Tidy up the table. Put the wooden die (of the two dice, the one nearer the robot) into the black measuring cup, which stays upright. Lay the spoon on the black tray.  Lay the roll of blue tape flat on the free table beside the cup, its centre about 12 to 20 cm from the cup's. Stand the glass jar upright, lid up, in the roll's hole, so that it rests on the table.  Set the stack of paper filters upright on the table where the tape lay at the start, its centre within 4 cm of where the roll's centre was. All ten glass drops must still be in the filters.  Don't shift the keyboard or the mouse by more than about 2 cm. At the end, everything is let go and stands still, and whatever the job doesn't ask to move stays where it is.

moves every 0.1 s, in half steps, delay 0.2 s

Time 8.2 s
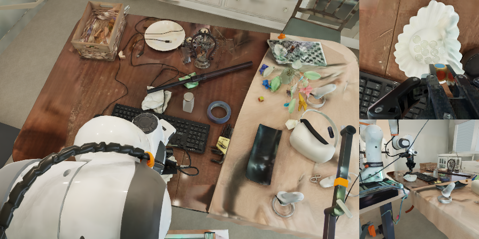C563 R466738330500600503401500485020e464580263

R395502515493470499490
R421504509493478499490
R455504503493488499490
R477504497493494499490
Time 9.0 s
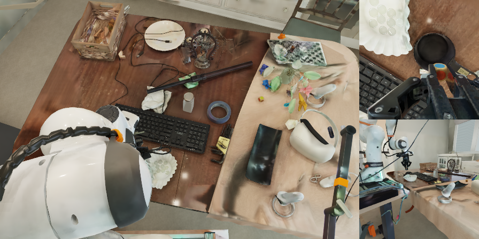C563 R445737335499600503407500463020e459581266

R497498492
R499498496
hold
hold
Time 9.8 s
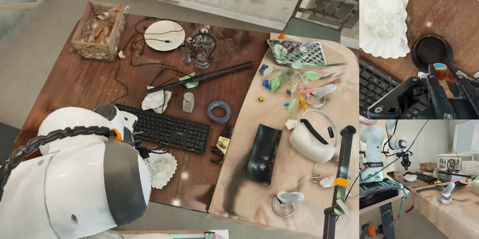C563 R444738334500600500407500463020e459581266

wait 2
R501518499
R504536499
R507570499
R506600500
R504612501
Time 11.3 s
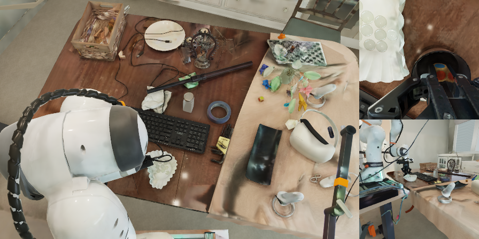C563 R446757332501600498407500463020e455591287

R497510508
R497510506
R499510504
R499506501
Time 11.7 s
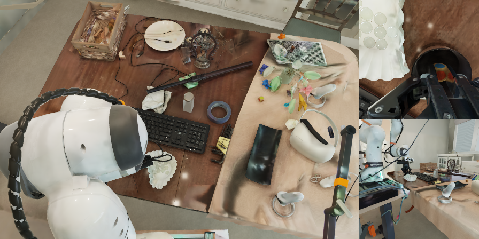C563 R445757333500600500407500463020e455592288

hold
hold
hold
hold
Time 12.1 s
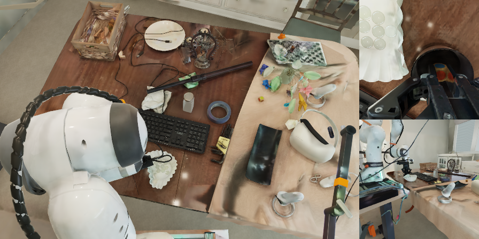C563 R445758333500600500407500463020e455593289

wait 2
R501498499500498500514
R501498499500500500510
R501496499500500500510
hold
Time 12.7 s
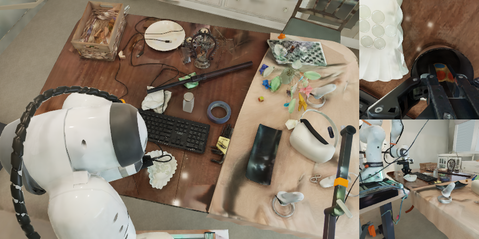C563 R445758333500600500407500463027e455593289

R501476499
R501454499
R494420497500492500500
R487392493497484500500
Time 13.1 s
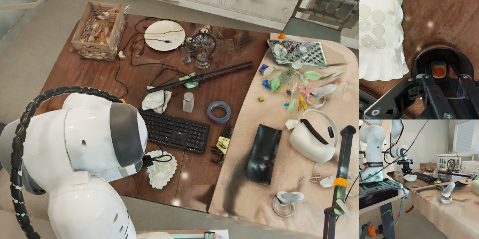C563 R445757334500600501407500463030e455591287

R469392489497462500500
R458402486499444501500
R443434483499424501500
R432462480497410500500
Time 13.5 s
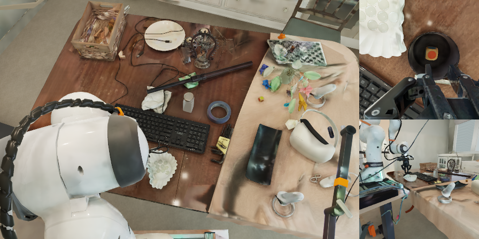C563 R440745336500600501413501451030e456586278

R424482483496402499500
R419494488496398499500
R415496495496396499500
R412498500496394499500
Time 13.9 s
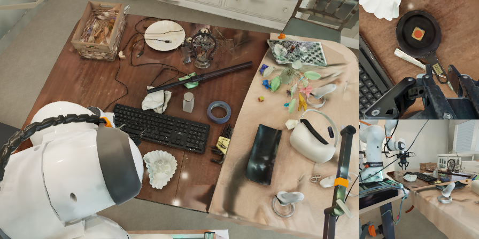C563 R429740334500600502443501418030e455583271

R411502502496396499500
R411506505496398499500
R419510505494408497500
R428510504494416497500
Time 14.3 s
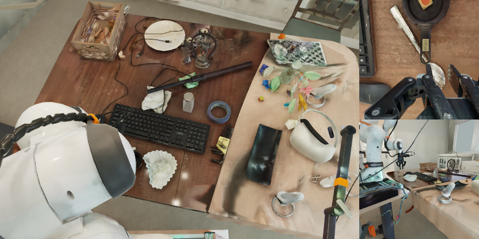C563 R416738334499600503491502400030e453584272

R443510503496434499500
R455508503494448500500
R472508500494466500500
R483506500496480499500
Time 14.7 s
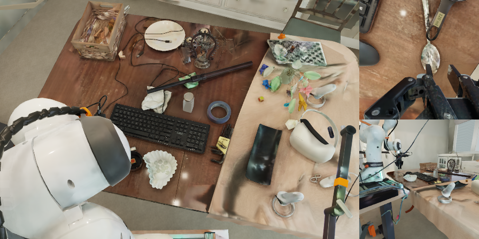C563 R407739335499600502525502403030e451585275

R492506500496488499500
R494506500496492499500
R494504500496492499500
R494504500496494499500
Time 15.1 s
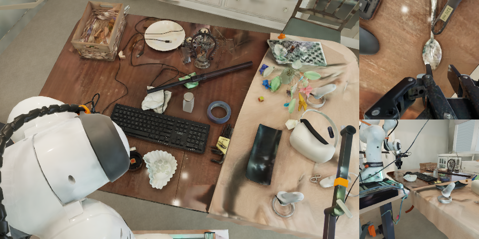C563 R405739335500600502531502405030e451585276

R494504500496494499500
R497504500
hold
hold
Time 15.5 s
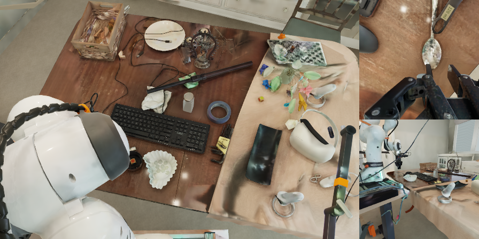C563 R405740335500600500534500406030e450586277

hold
hold
hold
hold
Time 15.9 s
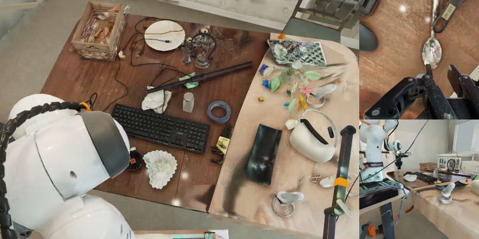C563 R405740335500600500535500406030e450586277

hold
hold
R500512500501502501540
R500528503501502501540
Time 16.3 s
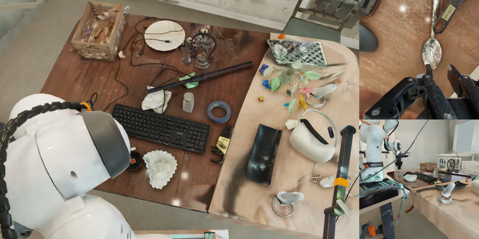C563 R405740335500600500535500406030e450586278

R500554506501502501540
R500578511501502501532
R496594513501504501523
R490602510501506501515
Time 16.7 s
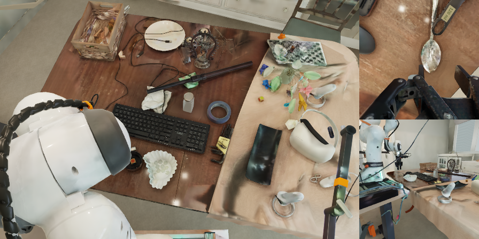C563 R406744335501600499536499407059e450589281

R487590507503506503506
R487576504
R487556504
R490540504
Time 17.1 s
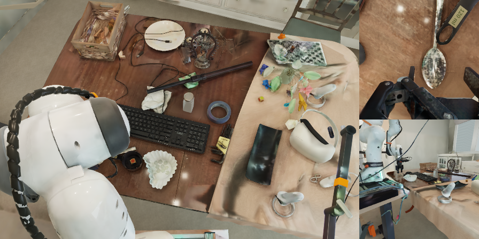C563 R407757335500600498535498406074e447595291

R490522507
R492512506
R492506506
R493504504
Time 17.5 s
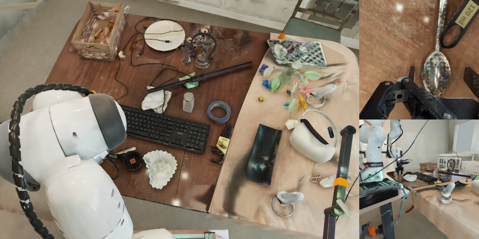C563 R406761335500600498534498406074e445599295

R493504504
R493504504
R494504503
R497502500
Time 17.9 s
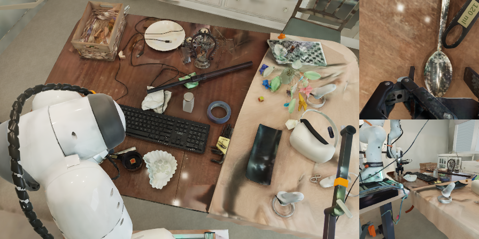C563 R406761335500600499534499406074e444599295

hold
hold
hold
hold
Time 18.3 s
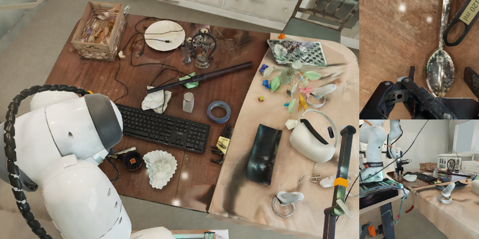C563 R405762335500600500533501406074e443599295

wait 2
R500500500500498500460
R500500500500498500460
R500500500500500500460
R500500500500500500460
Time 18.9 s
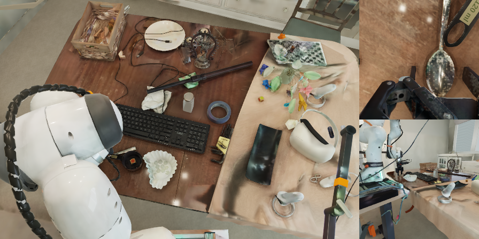C563 R405762336500600501533501406061e443599295

R500500500500500500460
R500500500500500500460
R500500500500500500460
R500500500500500500460
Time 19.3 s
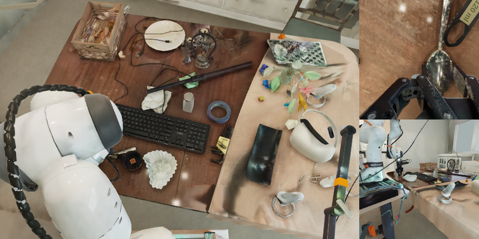C563 R405762336500600501533501406043e443599295

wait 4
R492496509
R483490517
R475478526
R466466531
R473444524
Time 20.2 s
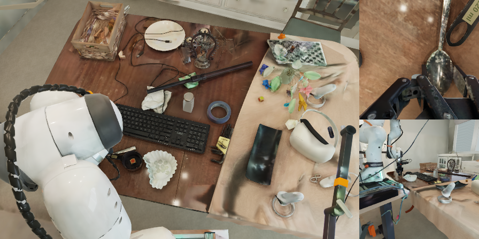C563 R404761337499600502534502406043e443599295

R482424518
R494412511
R503406506
R508418500
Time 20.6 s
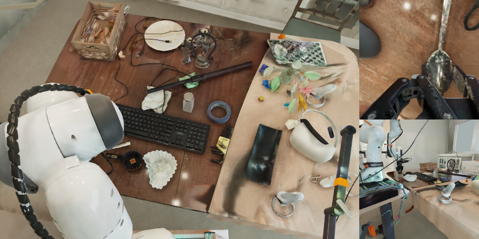C563 R399755341499600502533502405043e445597292

R510430493494498497490
R513452487494498497490
R513470484494496497490
R514482483496496499490
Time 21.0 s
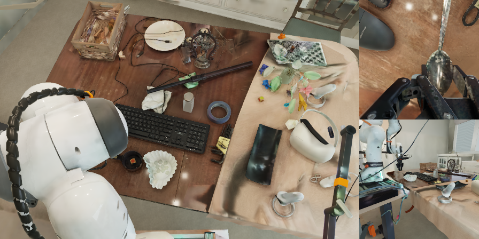C563 R398745343499600502532502405043e447593287

R513486484
R513486484
R510486487
R510486490
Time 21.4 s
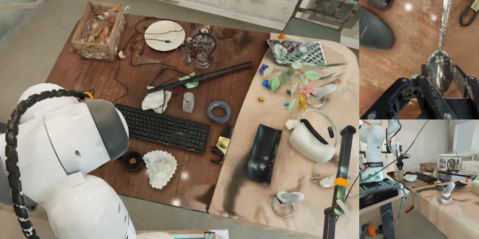C563 R398745343499600501533502406043e448591286

R507488493
R504492496
R500496497
R499500499
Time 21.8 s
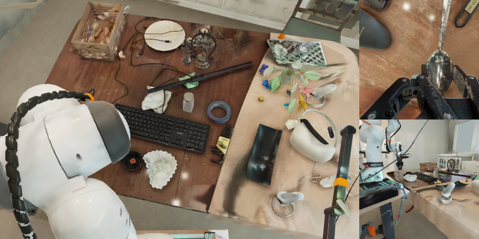C563 R400743341499600500534500406043e449590285

hold
R499504501
R499504501
R499504501
R499504501
R499504501
R499504501
R499504501
R499504501
R499504501
R499504501
R499504501
R499502504
R499502504
R499500504
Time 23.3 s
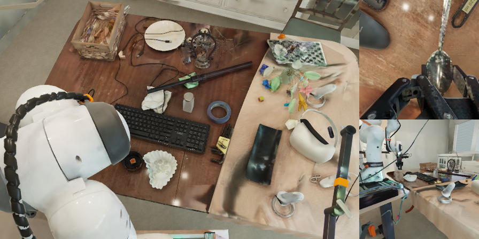C563 R400743341500600500534500406043e449590284

R499500504
R506482506500504500490
R514464506500506500490
R555460507500520500490
R596456505500532497490
R647464502500546497490
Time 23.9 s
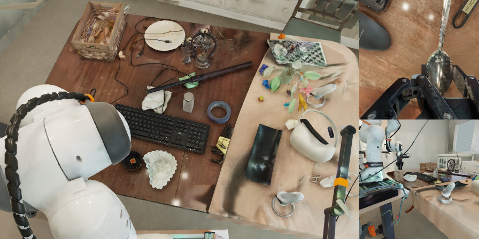C563 R401741342498600500529500404043e451589283

R681472499500554497490
R699478495501560496490
R701482496503562497490
R697484498504564499490
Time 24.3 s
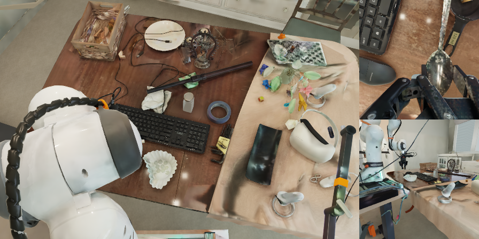C563 R423739346499600498503499400042e456586279

R691484498504564499490
R687484499504566499490
R685486501504566499490
R682486504503568500490
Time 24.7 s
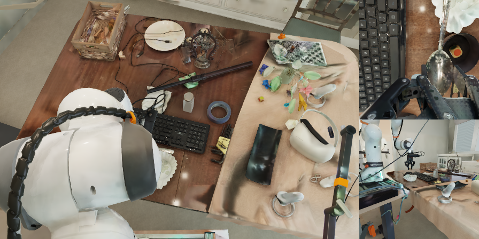C563 R454739347500600499470499405042e463584276

R681488505503568500490
R680488509503570500490
R678490514501570499490
R678496516500570500490
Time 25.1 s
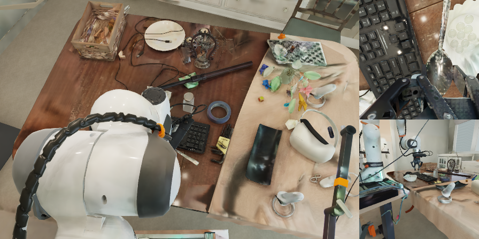C563 R483737348500600500440500420042e470584275

R677502518499570501490
R678506519497570503490
R680508521497570503490
R681508522497570503490
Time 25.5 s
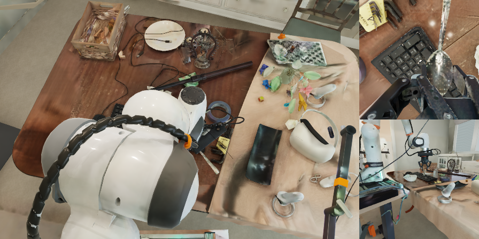C563 R512736349501600502416502445042e477586277

R683508523497570503490
R683510526496570504490
R684510528496570504490
R685512529496570504490
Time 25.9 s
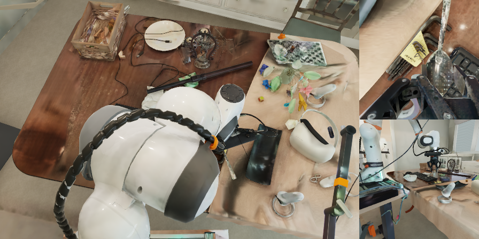C563 R540735351501600502403502477042e486591282

R688512529497570503490
R684524530497568503490
R678534530497566503490
R643562529497554503490
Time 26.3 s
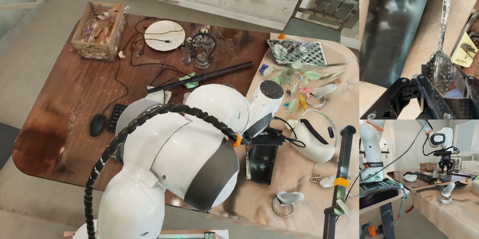C563 R568735353501600501401501512042e496600289

R612586526497542503490
R565596522497526503490
R533594518497516503490
R514570517499510504490
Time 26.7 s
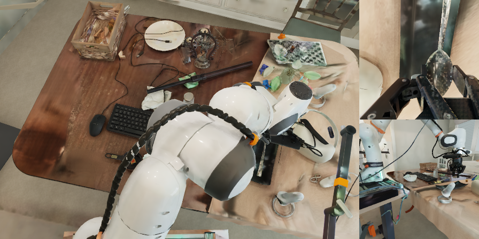C563 R586744354501600500406501534042e505612295

R507546516501506501490
R507522516
R506508514
R504502513
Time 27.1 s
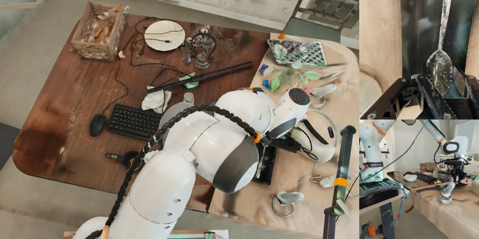C563 R588753355500600498406501535042e508620298

R503500511
R501502510
R501502507
R501504504
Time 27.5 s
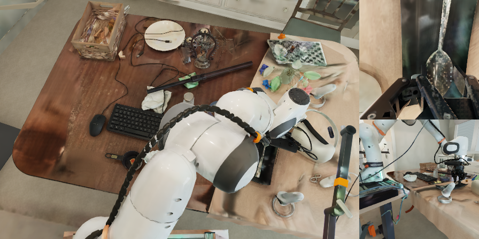C563 R588753356500600499407500536042e509620298

hold
hold
hold
hold
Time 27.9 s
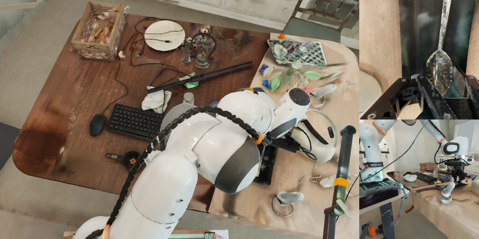C563 R588754356500600500407500537042e509620298

hold
hold
R500498500500500500517
R500498500500500500517
R499498499500500500517
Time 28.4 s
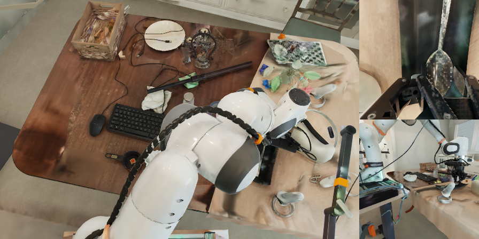C563 R588754357500600500407500537042e509621298

R500498497499500501512
R500480497
R500462497
R490428501
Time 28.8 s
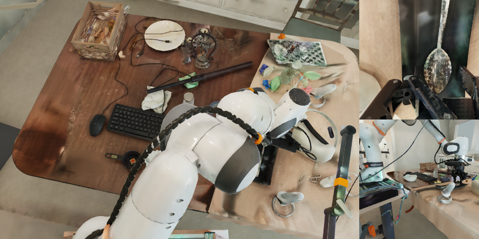C563 R588753357500600501407500537060e509620298

R479398504
R448394524496502501500
R421402540496504501500
R383436561493506501500
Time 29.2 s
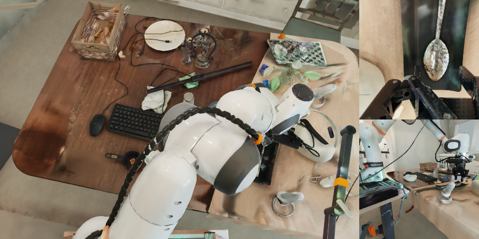C563 R589744361500600503408499538060e507617297

R357470573490506501500
R352494575490506501500
R356506574490506499500
R379508560492506500500
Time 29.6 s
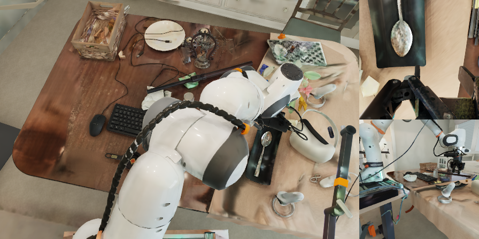C563 R572737375499600504409498541060e499612299

R401508548493506499500
R431508533493504499500
R452508520492504497500
R475508506493502496500
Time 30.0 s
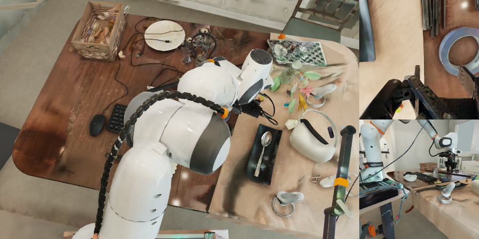C563 R554738387498600503410497544060e493612303

R492506497494500497500
R500502492494498497500
R504502490494498497500
R504502490494498497500
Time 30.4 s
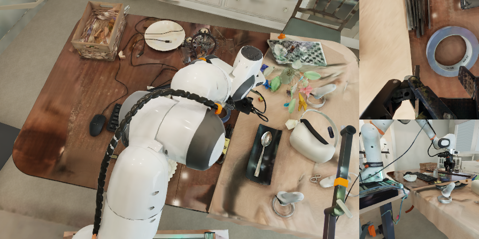C563 R550739389498600502411498546060e491613304

R504502490494498497500
R503502492
R501500493
R500500494
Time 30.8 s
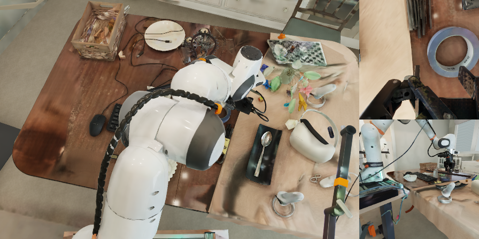C563 R551739389499600501411499545060e491613304

hold
hold
hold
hold
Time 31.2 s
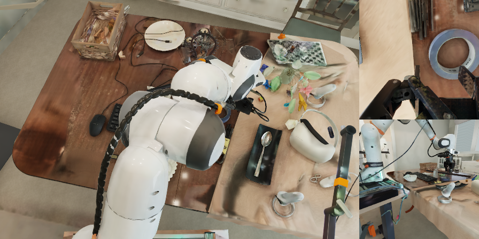C563 R551739388499600500411500545060e491613304

hold
hold
hold
hold
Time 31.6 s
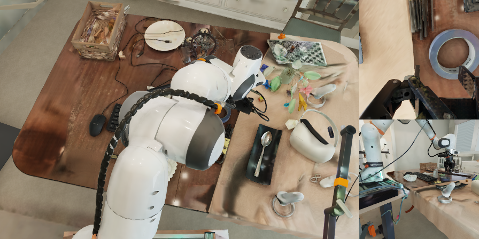C563 R551739388500600500411500545060e491613304

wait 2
R501514501
R503528503
R503554506
R503576508
R504588510
